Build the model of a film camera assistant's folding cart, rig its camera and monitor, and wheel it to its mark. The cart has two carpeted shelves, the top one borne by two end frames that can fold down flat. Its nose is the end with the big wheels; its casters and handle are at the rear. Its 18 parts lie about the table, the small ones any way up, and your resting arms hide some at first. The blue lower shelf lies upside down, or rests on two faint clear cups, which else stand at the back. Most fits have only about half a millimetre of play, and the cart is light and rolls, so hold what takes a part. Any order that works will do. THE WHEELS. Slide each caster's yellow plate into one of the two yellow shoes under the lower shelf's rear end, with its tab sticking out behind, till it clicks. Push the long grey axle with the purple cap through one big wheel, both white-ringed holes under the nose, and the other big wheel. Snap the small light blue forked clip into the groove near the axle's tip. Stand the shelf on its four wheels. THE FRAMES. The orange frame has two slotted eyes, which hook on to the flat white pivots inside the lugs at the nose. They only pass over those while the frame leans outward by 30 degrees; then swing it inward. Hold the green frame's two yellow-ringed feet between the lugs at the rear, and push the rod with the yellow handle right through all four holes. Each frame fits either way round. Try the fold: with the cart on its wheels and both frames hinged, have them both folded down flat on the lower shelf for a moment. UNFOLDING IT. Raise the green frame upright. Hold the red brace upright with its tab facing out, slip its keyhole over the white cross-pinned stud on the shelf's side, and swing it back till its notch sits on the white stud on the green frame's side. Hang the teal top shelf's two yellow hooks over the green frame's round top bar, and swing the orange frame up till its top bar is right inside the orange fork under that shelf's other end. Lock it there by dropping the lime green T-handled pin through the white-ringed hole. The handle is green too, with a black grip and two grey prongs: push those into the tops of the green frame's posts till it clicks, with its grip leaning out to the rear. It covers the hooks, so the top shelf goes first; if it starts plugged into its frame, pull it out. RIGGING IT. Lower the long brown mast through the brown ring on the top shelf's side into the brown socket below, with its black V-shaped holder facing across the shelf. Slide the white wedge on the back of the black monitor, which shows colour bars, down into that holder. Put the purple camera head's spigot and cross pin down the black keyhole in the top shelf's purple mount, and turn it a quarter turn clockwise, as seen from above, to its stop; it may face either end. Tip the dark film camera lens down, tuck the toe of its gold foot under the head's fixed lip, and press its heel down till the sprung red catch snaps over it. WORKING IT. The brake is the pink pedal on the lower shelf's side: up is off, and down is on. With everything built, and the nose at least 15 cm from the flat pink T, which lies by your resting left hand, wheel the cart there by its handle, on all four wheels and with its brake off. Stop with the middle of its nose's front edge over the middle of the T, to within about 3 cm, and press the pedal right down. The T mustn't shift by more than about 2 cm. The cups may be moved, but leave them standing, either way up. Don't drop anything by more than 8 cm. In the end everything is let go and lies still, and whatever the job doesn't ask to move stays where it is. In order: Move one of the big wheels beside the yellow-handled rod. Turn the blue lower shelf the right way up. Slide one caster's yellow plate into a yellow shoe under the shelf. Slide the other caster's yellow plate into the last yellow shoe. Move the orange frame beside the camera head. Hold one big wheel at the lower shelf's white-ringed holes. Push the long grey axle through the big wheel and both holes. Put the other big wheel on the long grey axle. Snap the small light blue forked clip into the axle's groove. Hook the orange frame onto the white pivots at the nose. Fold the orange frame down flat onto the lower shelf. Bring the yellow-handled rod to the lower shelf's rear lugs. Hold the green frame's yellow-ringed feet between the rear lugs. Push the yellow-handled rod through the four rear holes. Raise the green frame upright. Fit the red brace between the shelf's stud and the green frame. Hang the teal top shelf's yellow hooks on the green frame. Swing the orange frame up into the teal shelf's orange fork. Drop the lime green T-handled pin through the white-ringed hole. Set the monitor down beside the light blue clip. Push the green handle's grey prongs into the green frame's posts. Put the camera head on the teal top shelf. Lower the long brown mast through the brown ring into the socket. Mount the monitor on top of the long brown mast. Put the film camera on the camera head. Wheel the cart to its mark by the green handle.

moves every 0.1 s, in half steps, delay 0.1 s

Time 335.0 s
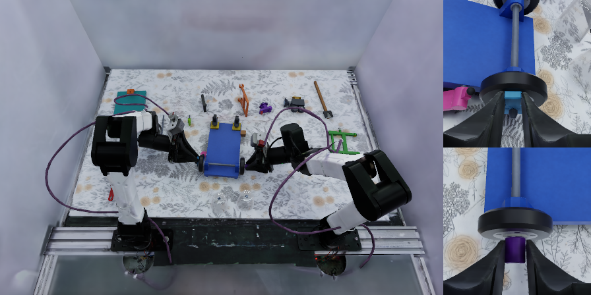C560 R519718353409540507509501600017 L481711360598517488494468405013

L495530482500510511490
L494530484502508512490
L492530483502508512490
L492530483502510512490
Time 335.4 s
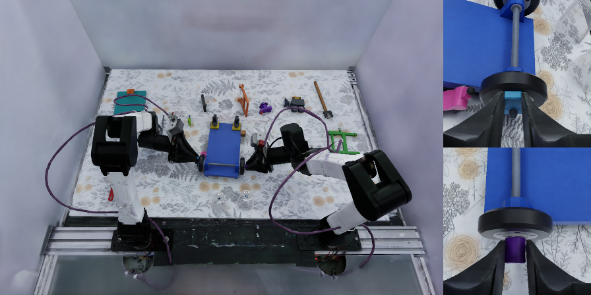C560 R519718353408540507509501600017 L481711360598516489494468406013

L492528483501510513490
L492530483501510513490
L494530484501510513490
L494530484501510513490
L492530483501510513490
L492530483501510513490
L492530483501510513490
L495514491501506507490
L497498501499500502490
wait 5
L501502498499502502514
L499502497499502502512
L499502497499502502511
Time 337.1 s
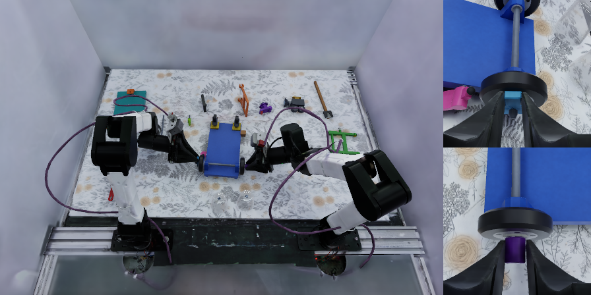C560 R519718353408540507509501600017 L480712359598518488494468406024

L501494503
L505488504
L505486504501496494500
L499480506501496494500
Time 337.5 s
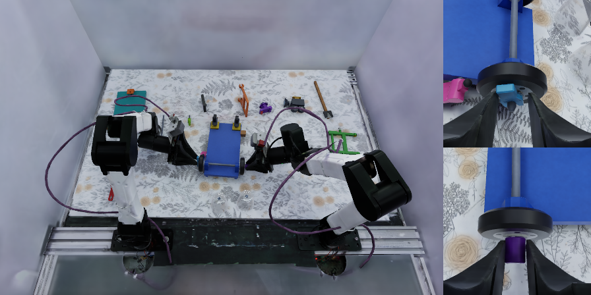C560 R519718353408540507509501600017 L480713359597519487493467406025

L493472510501496494500
L488462512500498496500
L480456515
L475458513498496495500
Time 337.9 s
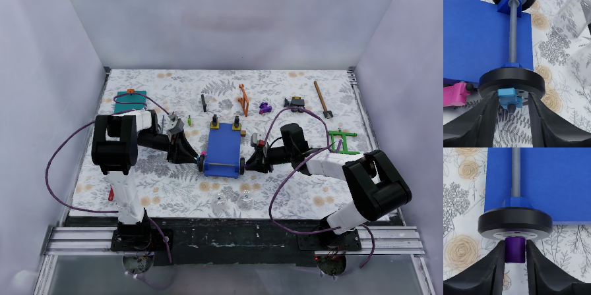C560 R519718353409540507509501600017 L479709361597518486493468405025

L473460508
L480474500
L488482497
L493490495
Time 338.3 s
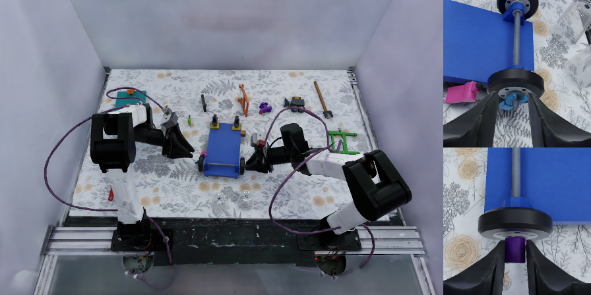C560 R519718353409540507509501600017 L477705362598516488494468406025

L494496498
L496498500
L496498500
L496498500
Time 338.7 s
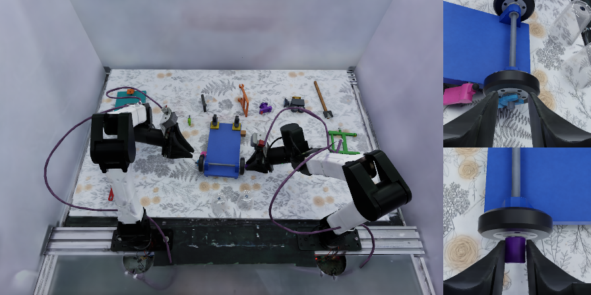C560 R519718353409540507509501600017 L477704362598516487493467406025

L496500500
hold
hold
hold
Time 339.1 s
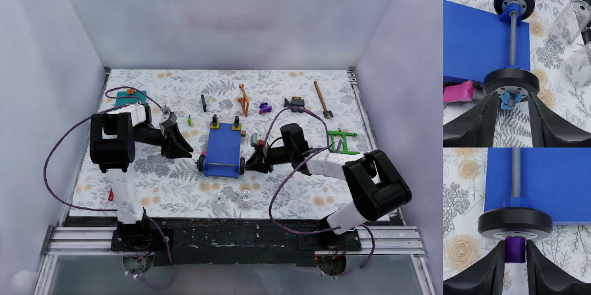C560 R519718353409540507509501600017 L476704362598516488494467406025

hold
hold
hold
R502484501 L494496499500494504500
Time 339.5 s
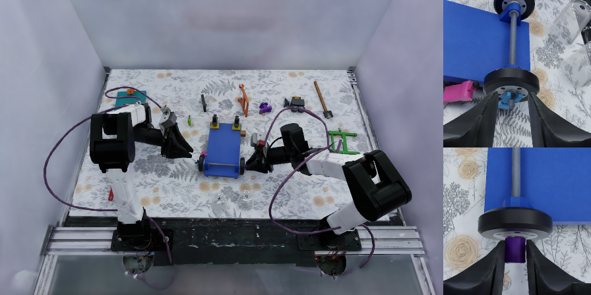C560 R519718353409540507509501600017 L476704362598516488493467406025

R506468501500498500490 L487494499499488506500
R514440502500496500490 L474486500499478513500
R518416503504492502490 L464476498498468519500
R514424504505492504490 L471478501502472516500
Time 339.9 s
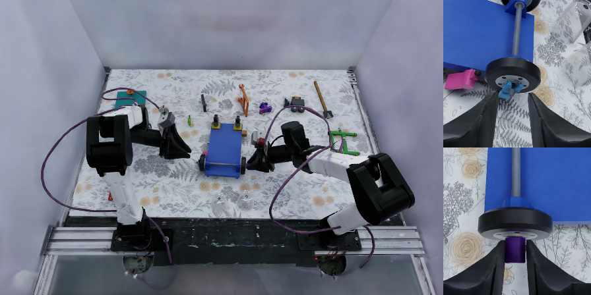C560 R521713354410542508510503599017 L473703361598520495502465406025

R514420497504488506490 L467480505498468519500
R517424486498486504490 L464488508496464520500
R512438481496486505490 L469498506493470517500
R512420483499484506490 L464488508497466518500
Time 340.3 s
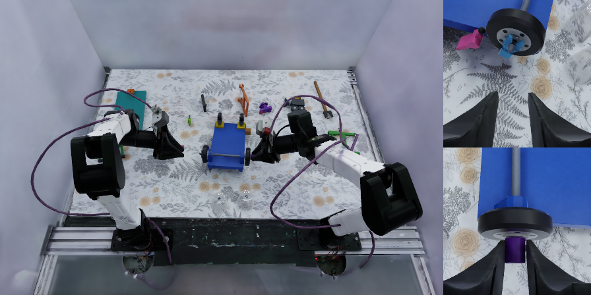C560 R525702357410543509510501600017 L468700360595530510520466408025

R511412479499482508490 L462484512497462518500
R507426479498482510490 L467492505495468515500
R505420478500482511490 L463484506497464518500
R503422473497482512490 L459482509496460520500
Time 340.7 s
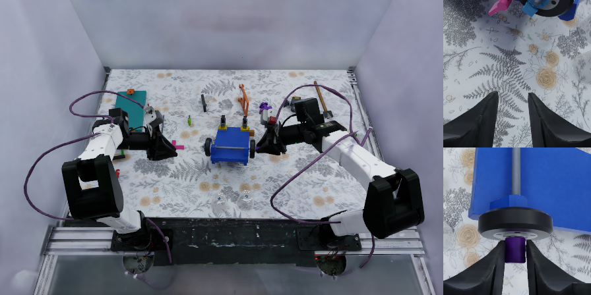C560 R527693358411545508508499600017 L463697361589538523537468413025

R500418474497482512490 L450484505494454524500
R496414479498484514490 L446478505496450524500
R493426475498484514490 L443478506497448527500
R490436474496486514490 L443482506495446526500
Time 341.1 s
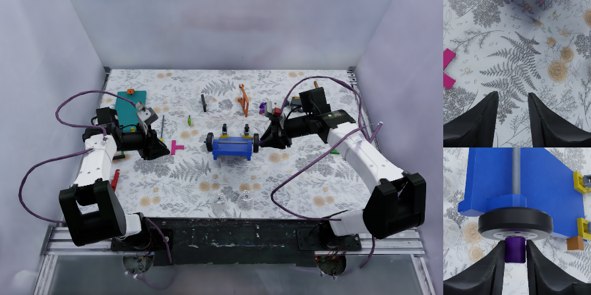C560 R529683357411546506507499600017 L456693361577550541558472424025

R489442476496486514490 L441484505493446525500
R487440479496488514490 L439484506493444525500
R486450483498488514490 L435482509495444526500
R486462487500488515490 L433476508497444527500
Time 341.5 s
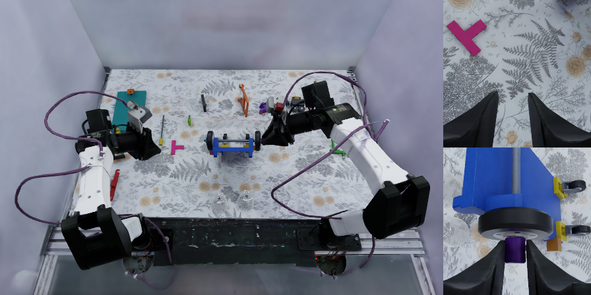C560 R530678356411546505506501600017 L448691360558561554578478441025

R486474487500488515490 L432470510500444526500
R485476489500488515490 L436466512502448525500
R484476491500488515490 L447468512504456521500
R484476491500488515490 L455470513504462517500
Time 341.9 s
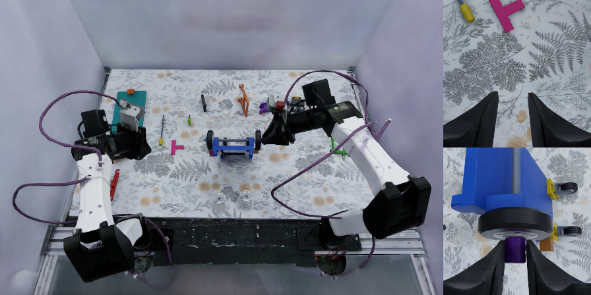C560 R530678355411546504506501600017 L440689360537569562591487460025

R484476491502488516490 L461472514504468515500
R486478492500490515490 L468472514507472514500
R488482493501492513490 L472472514510476513500
R491486496500494509490 L477472514510480511500
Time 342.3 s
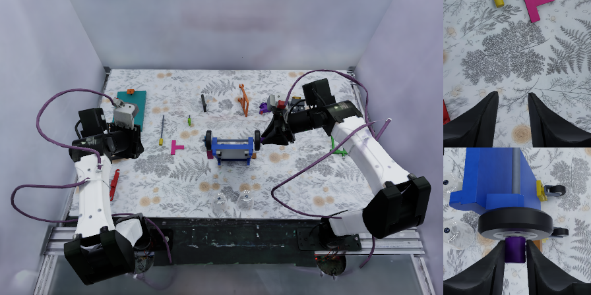C560 R529676354410543501502502600017 L434689360524573564596492473025

R494490499501496507490 L480468515510480511500
R497494503 L479466517512482512500
R498496506 L484466517513484510500
R499498506 L488470519514488508500
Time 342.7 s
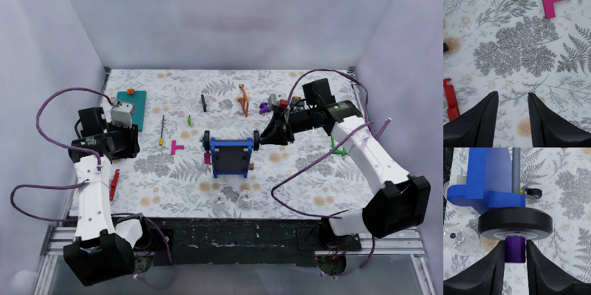C560 R528674354408539499500502600017 L431688359515575564598497480025

R500500504 L492472518514492504500
L497474518514494504500
L500474520514496502500
L500474520514496502500
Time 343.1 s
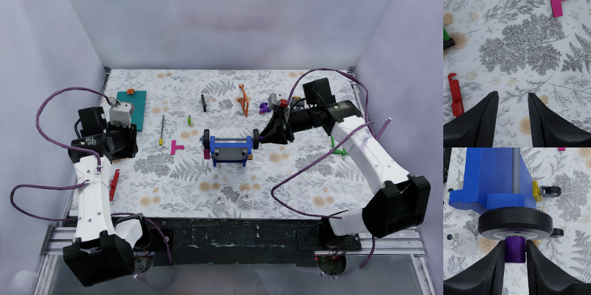C560 R527674354408539500500501600017 L430688359513576564598498483025

L499474522516496503500
L499474522516498503500
L498478519514498502500
L497484516510498502500
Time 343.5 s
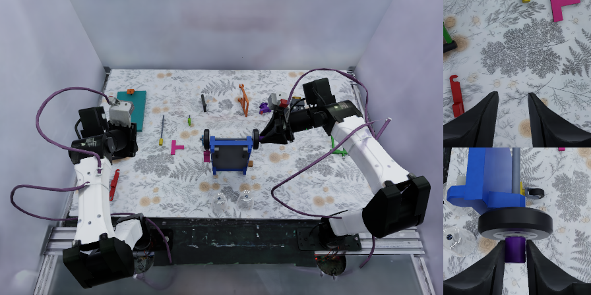C560 R527674354408539500500501600017 L431685360512573567599499484025

L498492510
L499498506
hold
hold
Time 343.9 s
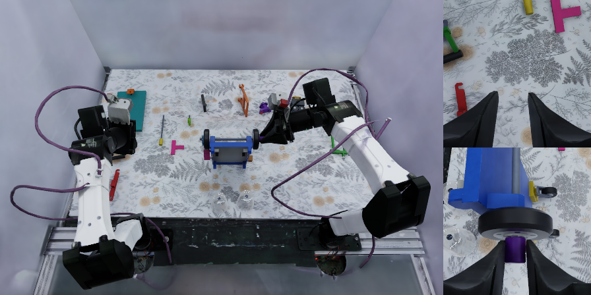C560 R527674354408539500500501600017 L430684362511571570599500485025

L501504498
L501504498
L501504498
L501504498
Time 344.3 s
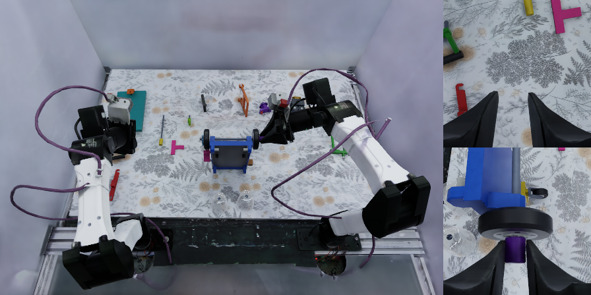C560 R527674354408539500500501600017 L430684362511571570599500485025

L501504498
L501504498
L499504497
hold
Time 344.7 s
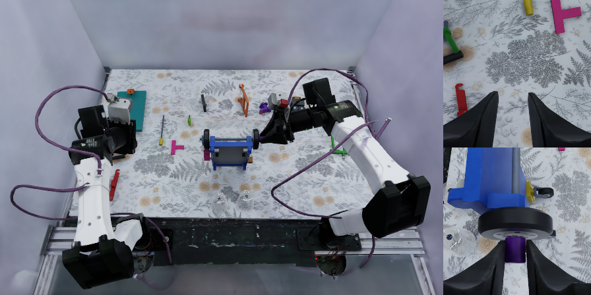C560 R527674354408539500500501600017 L430684362511571569599500484025

hold
hold
R501508507
R502514516
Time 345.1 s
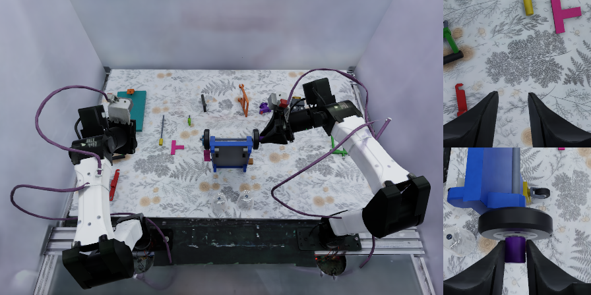C560 R528674354408539500500501600017 L430684362511571569599500484025

R501520527
R501524538
R499518548
R500514555
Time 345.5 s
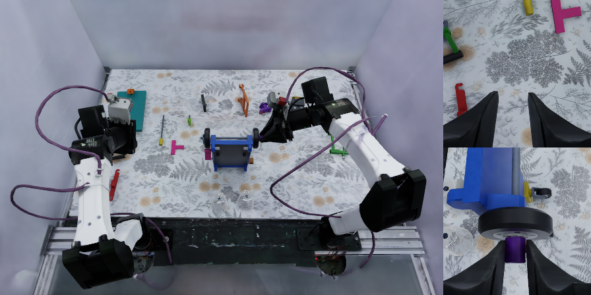C560 R528676359408540500501503600017 L430684362511571569599500484025

R500518555
R502520555
R502522551
R501524548
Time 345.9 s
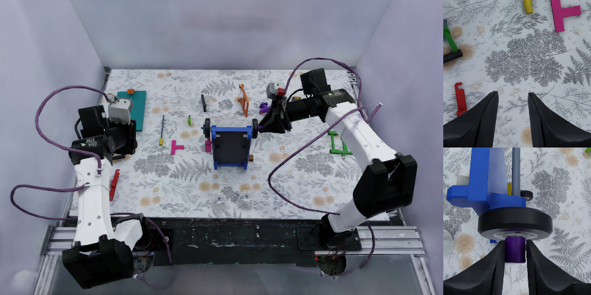C560 R528677368408539502502500600017 L431684362511572569599500484025

R501526544
R500526539496496498490
R501526538494496499490
R501526538494496499490
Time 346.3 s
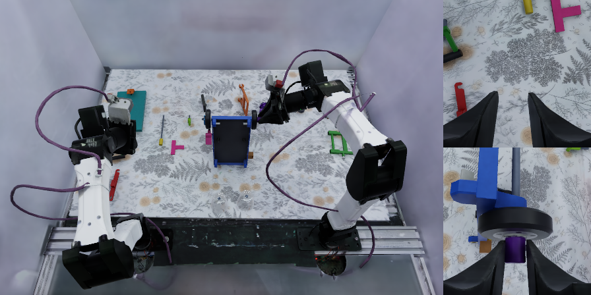C560 R528679378408540503502498600017 L431684362511572569599500484025

R501526538494496499490
R501524538493496501490
R501522538493496501490
R502522536493496501490
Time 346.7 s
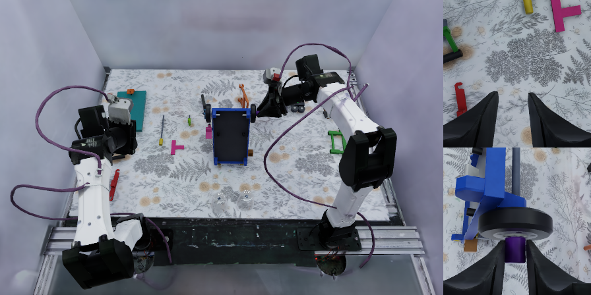C560 R528681386409540503502498600017 L431684362511572569599500484025

R502520520493496501490
R503526514493496501490
R501528507491496500490
R500530509491496500490
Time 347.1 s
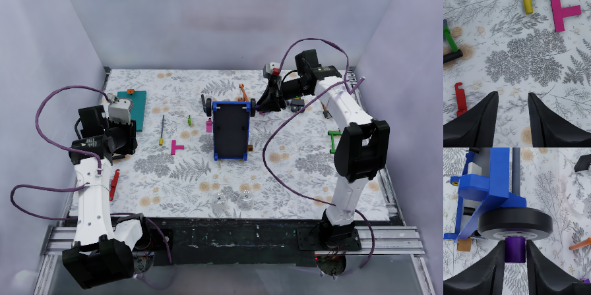C560 R528682391408540503502497600017 L431684362511572569599500484025

R501530507491498500490
R502530501491498500490
R503528499491498500490
R502528501493498501490
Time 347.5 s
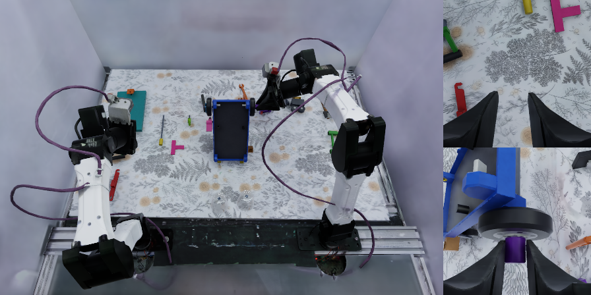C560 R528684393409540502502498600017 L431684362511571569599500484025

R502530505493498501490
R502528505495496502490
R500522504
R502516501
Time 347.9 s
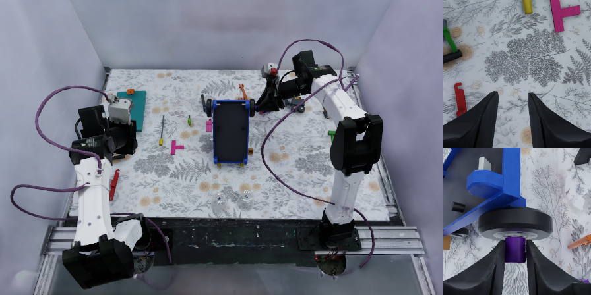C560 R528687395409541501501500600017 L431684362511571569599500484025

R502510494
R502508494
R502508494
R502508494
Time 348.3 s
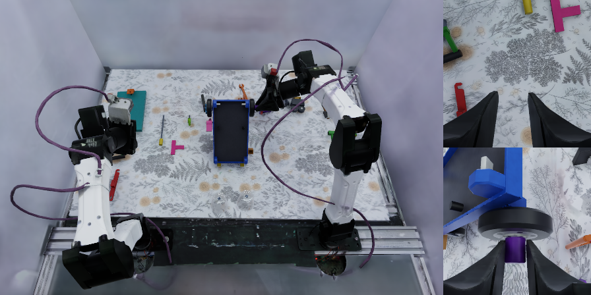C560 R528687395408540501501499600017 L431684362511571569599500484025

R501510492
R501510492
R501508494
R501506494
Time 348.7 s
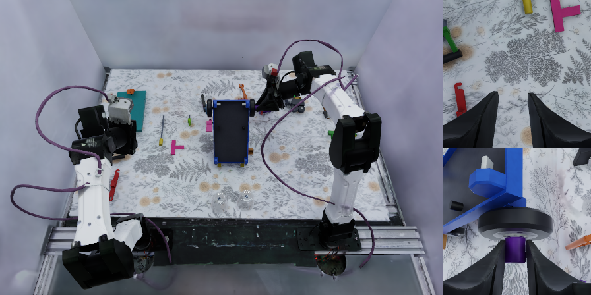C560 R528687395408540500500499600017 L431684362511571569599500484025

R500506496
R500504496
R499504497
R499504497
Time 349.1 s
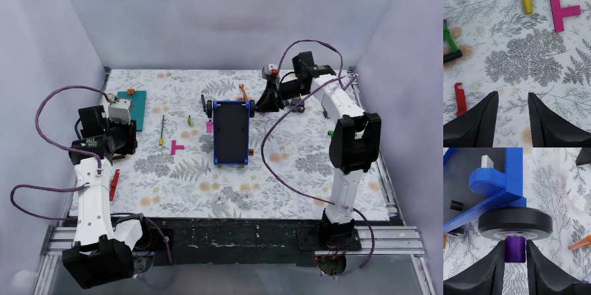C560 R528688395408540500500500600017 L431684362511572569599500484025

hold
hold
hold
hold
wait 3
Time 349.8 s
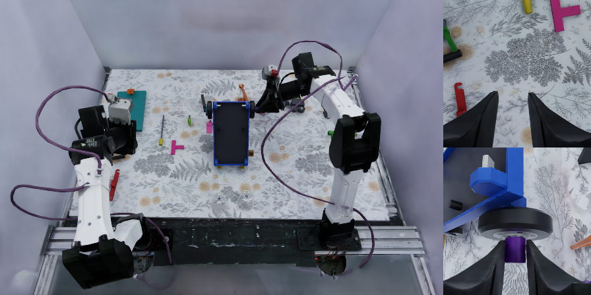C560 R528689394408540499500501600017 L431684362511572569599500484025

hold
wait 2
R499514502
R500532504
R499556506
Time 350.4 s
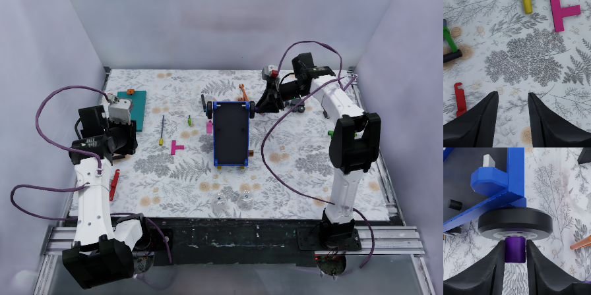C560 R528690394408540499500501600017 L431684362511572569599500484025

R500570511
R500578515
R498584519
R498586519
